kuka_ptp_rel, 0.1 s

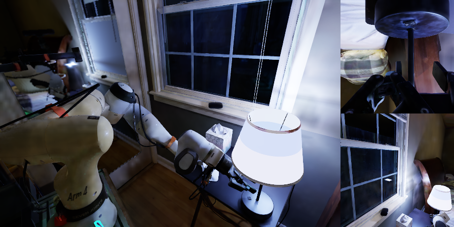R joints 61 90 -50 -124 75 186 37, 542 -245 100, 36 -81 -45, 91 41 -1, 50. Camera 38 -446 686, 49 74 -46, 81 -58 -7

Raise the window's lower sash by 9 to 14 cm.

PTP_REL {A1 1.88, A2 -1.17, A3 -0.36, A4 -1.56, A5 -1.43, A6 -0.88, A7 1.55}
GRIP(50.1)
